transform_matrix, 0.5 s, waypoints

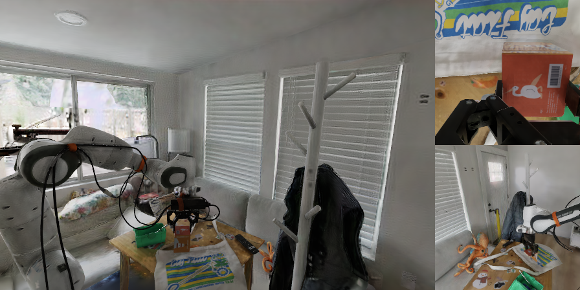R 465 -4 109, -4 2 -100, -85 53 4, 69. Camera -71 -740 629, 70 70 -14, 71 -71 4
matrix: -0.532 -0.846 -0.037 0.465 -0.847 0.532 0.018 -0.004 0.004 0.041 -0.999 0.109; gripper: 0.069

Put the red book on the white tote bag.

matrix: -0.501 -0.865 0.000 0.415 -0.865 0.501 0.002 -0.100 -0.002 0.000 -1.000 0.064; gripper: 0.030
